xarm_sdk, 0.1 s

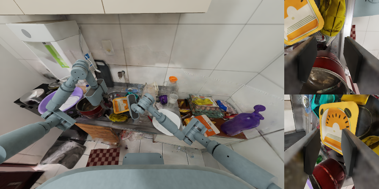R 514 109 151, 63 31 -71, -69 -18 -70, 30. L 477 275 203, 1 -1 -100, -99 11 -1, 40. Base. Camera 122 1 680, 69 0 -73, -1 -100 -1
right.set_servo_cartesian([514.3, 109.1, 150.7, -135.6, 5.7, -69.7])
right.set_gripper_position(287)
left.set_servo_cartesian([476.6, 275.3, 203.4, -179.7, -0.3, -96.6])
left.set_gripper_position(388)
base.move(0.0, 0.0, 0.0)

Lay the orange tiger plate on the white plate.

right.set_servo_cartesian([514.9, 109.1, 146.3, -136.2, 5.5, -69.9])
right.set_gripper_position(349)
left.set_servo_cartesian([476.8, 275.1, 203.4, -179.7, -0.4, -96.6])
left.set_gripper_position(383)
